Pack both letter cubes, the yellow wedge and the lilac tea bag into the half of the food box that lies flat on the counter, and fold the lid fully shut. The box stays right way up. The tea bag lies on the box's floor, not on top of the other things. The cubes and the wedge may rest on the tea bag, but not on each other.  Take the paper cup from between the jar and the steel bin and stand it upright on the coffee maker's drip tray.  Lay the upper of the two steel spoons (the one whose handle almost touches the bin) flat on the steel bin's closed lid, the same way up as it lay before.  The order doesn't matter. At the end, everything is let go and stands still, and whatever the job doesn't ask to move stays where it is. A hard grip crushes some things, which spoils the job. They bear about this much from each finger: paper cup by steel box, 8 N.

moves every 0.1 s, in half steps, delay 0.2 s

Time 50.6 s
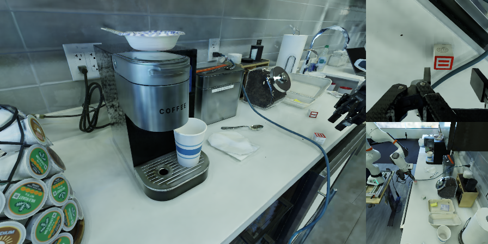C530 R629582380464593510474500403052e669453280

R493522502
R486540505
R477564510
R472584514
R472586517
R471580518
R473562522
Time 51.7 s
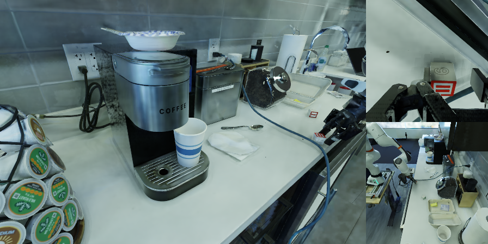C530 R625597380465593510474500403052e666456292

R486504519499500502460
R487504518499500502460
R489506512499500502461
R492508507497502500471
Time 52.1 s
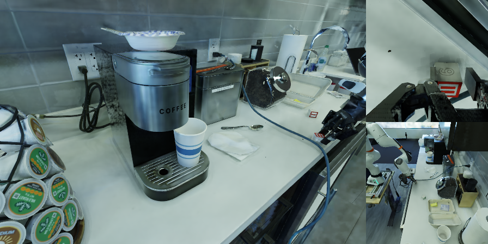C530 R624597381464593510474500403034e666457294

R498508503497502500471
R503508500497502500471
R505508496
R504508495
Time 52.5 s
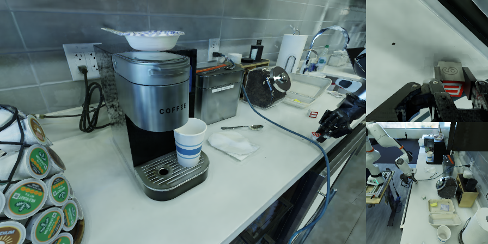C530 R622597383464593510475501403030e666458295

R505508494
R505508494
R505508494
R505508494
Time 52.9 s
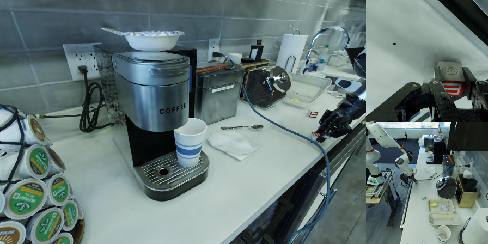C530 R622597383464593510474500403030e666458296

R505508494
R505508494
R510484497
R516462502
R523430510
R529400514
R542396557500508500490
R553404593502518501490
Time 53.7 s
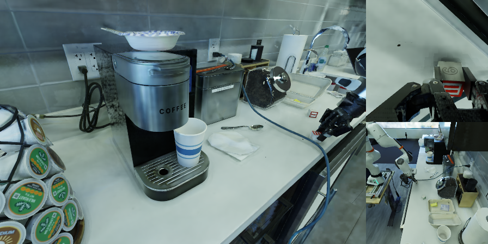C530 R624596385464593509473500404030e666457295

R561430629499526502490
R565456649499528502490
R565478667497530500490
R560490676496530499490
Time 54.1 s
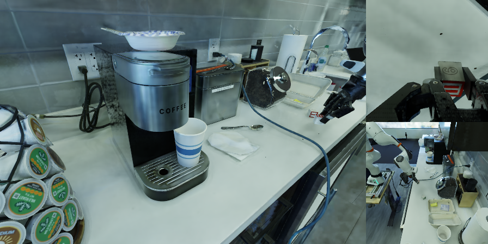C530 R631584399465593515464501407030e669457295

R557496681494530501490
R556494685494530501490
R557490686497530500490
R559486687497530500490
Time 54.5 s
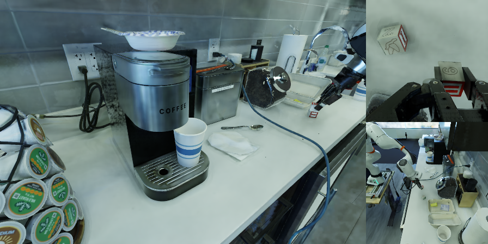C530 R642583423468593520449501414030e670464309

R556482685497530500490
R555482682497530498490
R550480673497528498490
R547482663498526496490
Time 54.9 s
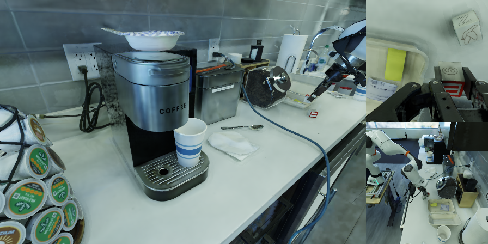C530 R650583446470592524436500423030e670474322

R539486647500522497490
R535488637500518497490
R519512604500512497490
R505534579499508494490
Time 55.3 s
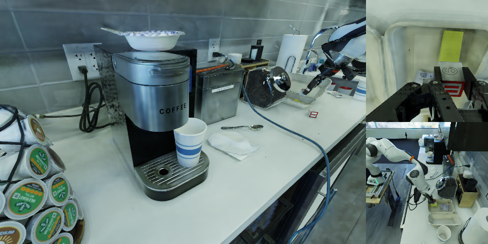C530 R659583470474592528424498435030e671491336

R491544551499502494490
R485544534499500494490
R486526522
R487508518502498494490
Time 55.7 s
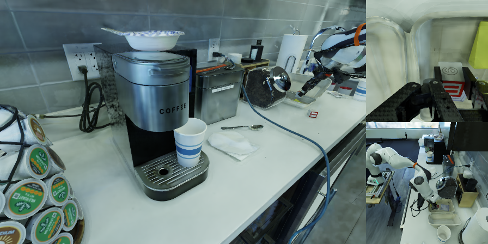C530 R661592480475592529421497439030e672506344

R489494514502498494490
R490496510502498494490
R490498507501498496514
R490498507501498496509
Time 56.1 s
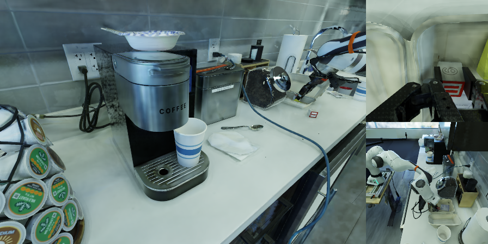C530 R661597482475592529421498439030e672512346

R491498506499498494509
R490492507
R491480508502498494500
R490476507502498494500
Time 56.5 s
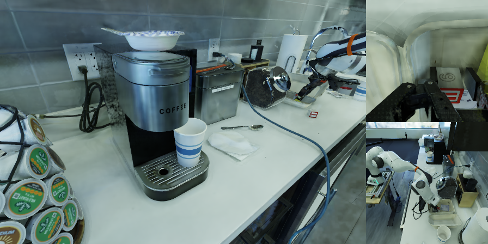C530 R661599482475593528421497439038e672513346

R492478504
R494484501
R500490497
R502496494
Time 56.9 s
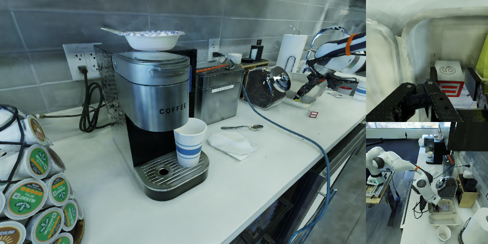C530 R659597483476592530421499439038e671514346

R505498494
R505498494
R502498494
R500496497
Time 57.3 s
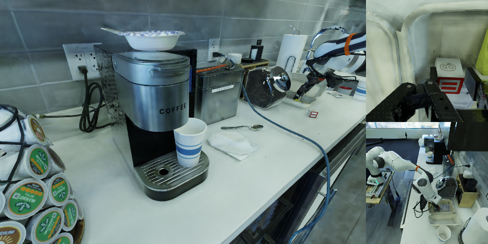C530 R659597483477593529421500438038e670514346

R498496496
R498496496
R500496497
hold
hold
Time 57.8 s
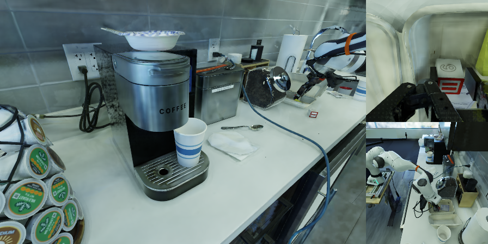C530 R660596483477593529421500438038e670514346

hold
R500502497
R500502497
R504478491
R509452484
R513418470499506502500
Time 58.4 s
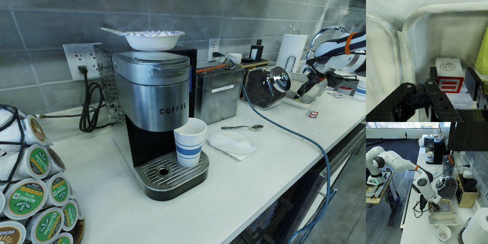C530 R659596483477593529421500438038e670513346

R515394454499510502500
R507410430499528502514
R499434412498542499514
R485470394500562497511
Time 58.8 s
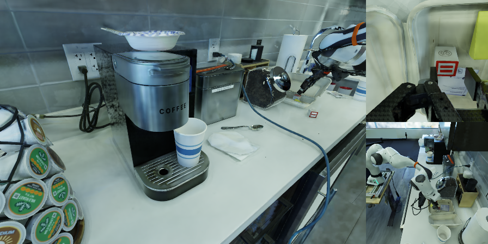C530 R661586481477593530419499441040e670504343

R474496378501576496500
R470510367502586497500
R470512360502592497500
R475506361504592498500
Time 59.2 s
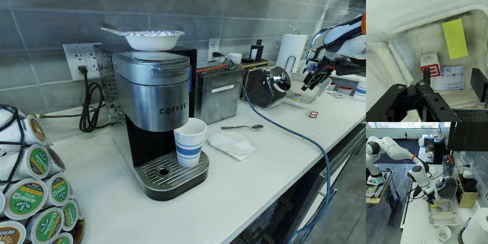C530 R659580469487593533405498468053e664487333

R477500368507592498500
R476498369508576499500
R472496371510562500500
R474496395509538502500
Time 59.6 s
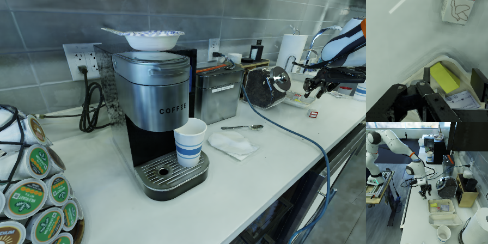C530 R655583449506594533401501514053e652475319

R477492420509520502500
R486486459509506502500
R494480488509502502500
R497476508510498503500
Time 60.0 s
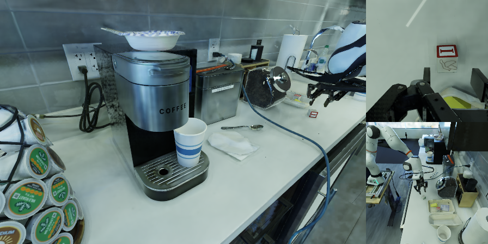C530 R651585431514594531407502535053e646469309

R495474516512498501500
R492476521510496500500
R490476523510496500500
R491480518507496500500
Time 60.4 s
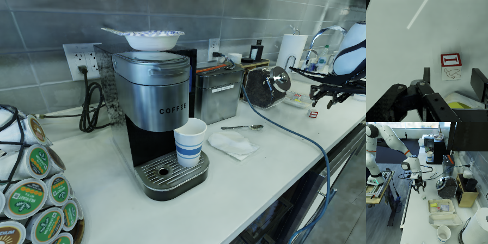C530 R652585428514594531407501537053e647467306

R494486515
R498492509
R500496507
R501498506
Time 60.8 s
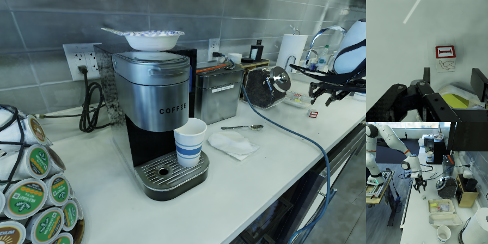C530 R650583430513593534407500536053e648467306

hold
hold
hold
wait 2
R502504501
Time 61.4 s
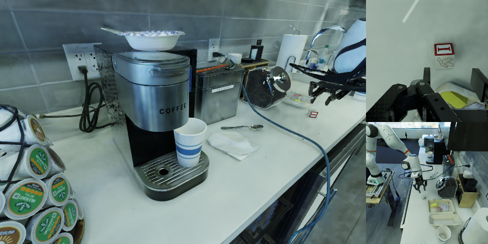C530 R650582431513593535406499535053e648467306

R502504501
R503504500
R503504500
R505522504498494499500
R507540508498486499500
R510564517500484500500
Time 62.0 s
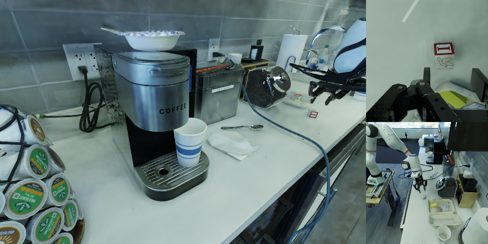C530 R650582431513593535406500535053e648467306

R510580527502484501500
R507580533503490502500
R503574535503494502500
R499556532
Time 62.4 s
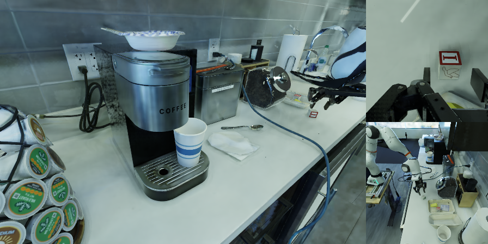C530 R652590432511593534404502527053e648470310

R494540528
R492524521505500504500
R491512516505500504500
R492504511505502504460
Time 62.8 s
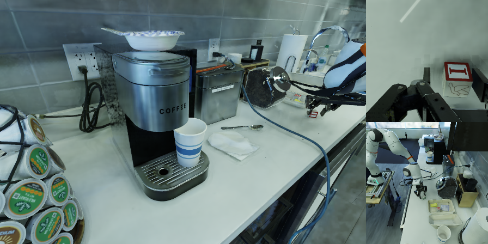C530 R654598434511593534403502525053e646474316

R493500510504502505460
R494500508504502505460
R492502507504502505461
R494504505504502505470
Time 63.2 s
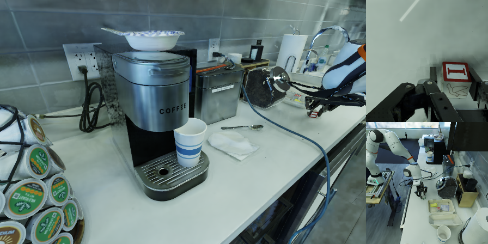C530 R653599435511593534403503525035e646475317

R494504505504502505470
R496502505503500502470
R498504503
hold
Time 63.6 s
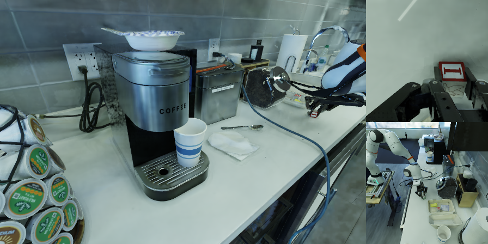C530 R653598436510593535403501525030e646475317

hold
hold
R500504497
R500504497
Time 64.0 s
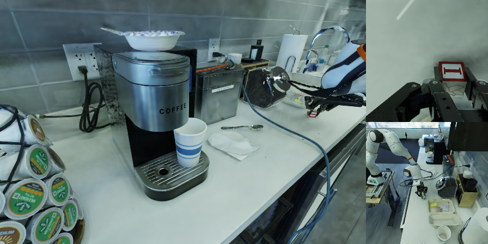C530 R653598436510593536403500525030e647475317

R500504497
R500504497
R500504497
R500504497
R504478501
R511454506
R524422528500488500490
R537390548499474502490
R544396571496452502490
R548410586495436504490
R548432602495422504490
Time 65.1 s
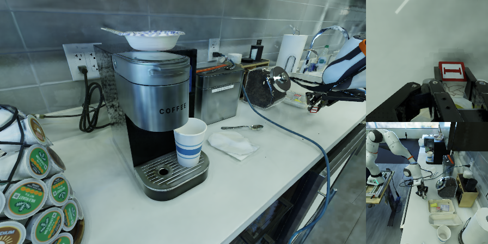C530 R655593442508592538402501518030e649475318

R547450613496414502490
R541464619498414503490
R536474625499414502490
R525492619499422502490
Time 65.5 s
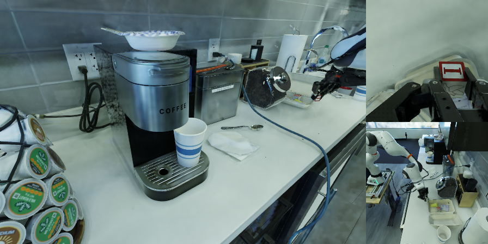C530 R663584454493593537402501480030e662477324

R519504614500430500490
R504528588500452500490
R493550565502470501490
R485556544500484500490
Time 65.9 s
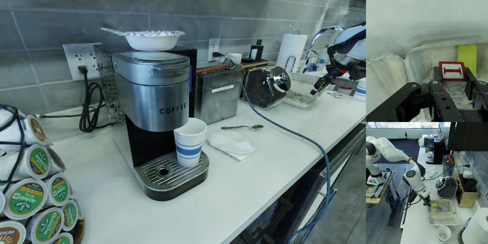C530 R669584468480593531416500445030e672488334

R481552528499490502490
R487532520500494500490
R494514518
R499502514
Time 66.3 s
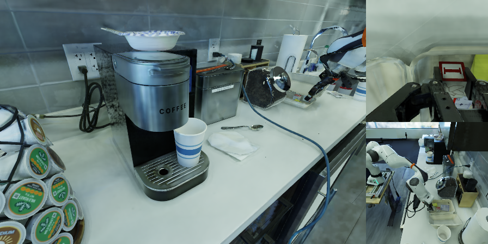C530 R667595473477593528422499438030e674499341

R501496516
R500496513503498500514
R500496513501498498508
R500496510501498498508
